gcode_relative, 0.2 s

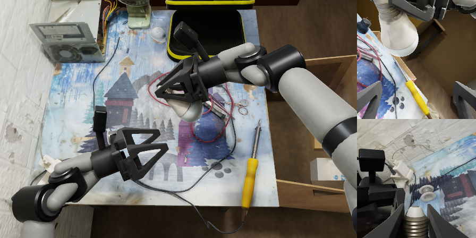R 520 24 181, -18 92 -35, 86 -3 -51, 25. L 422 30 142, 40 -91 1, -64 -28 72, 79. Camera 219 -26 711, 40 2 -91, 2 -100 -2

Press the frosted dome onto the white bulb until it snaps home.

T1 G91 G1 X0.0 Y0.0 Z0.0 A0.0 B0.0 C0.0 S0.0
T2 G91 G1 X-5.7 Y7.2 Z5.4 A0.0 B-0.3 C1.7 S80.2
